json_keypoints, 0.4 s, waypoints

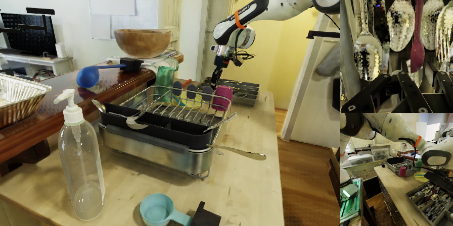R 624 -434 40, 16 9 -98, -3 100 8, 28. Camera 408 601 389, 36 -82 -44, -91 -42 3
{"arm": {"points": [604.7, -444.6, 158.4, 624.2, -458.3, 38.3, 622.9, -410.1, 42.4]}}

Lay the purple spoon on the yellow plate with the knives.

{"arm": {"points": [599.0, -438.6, 151.2, 615.6, -457.4, 31.4, 615.2, -409.6, 33.4]}}
